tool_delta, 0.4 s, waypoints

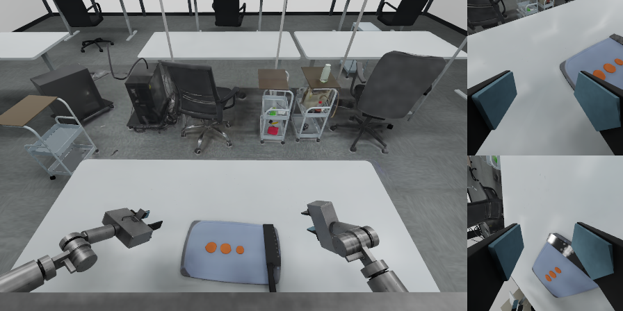R 280 774 394, -20 80 56, 31 60 -74, 55. L -315 789 406, 45 68 58, 81 -2 -59, 66. Base. Camera 949, 0 73 69, 100 0 0

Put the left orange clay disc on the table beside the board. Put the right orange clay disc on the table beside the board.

R408519540487485550498 L509542549463502533499 B500500500
